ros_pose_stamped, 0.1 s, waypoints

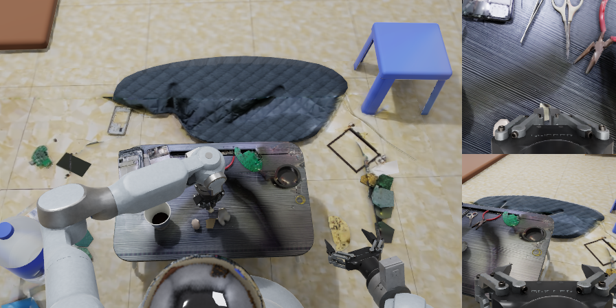R 296 -335 450, 78 20 -59, 25 -97 0, 102. L 453 19 273, 0 0 -100, 44 -90 0, 9. Camera -40 -24 1542, 47 -2 -88, -4 -100 0
right_pose: {position: {x: 0.2965, y: -0.3353, z: 0.4502}, orientation: {x: -0.885, y: -0.112, z: -0.449, w: 0.058}}
right_gripper: {position: 0.1018}
left_pose: {position: {x: 0.4527, y: 0.0186, z: 0.2729}, orientation: {x: -0.974, y: -0.225, z: -0.001, w: 0.001}}
left_gripper: {position: 0.0086}

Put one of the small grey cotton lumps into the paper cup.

left_pose: {position: {x: 0.4479, y: 0.0318, z: 0.3585}, orientation: {x: -0.973, y: -0.231, z: 0.002, w: 0.001}}
left_gripper: {position: 0.0000}
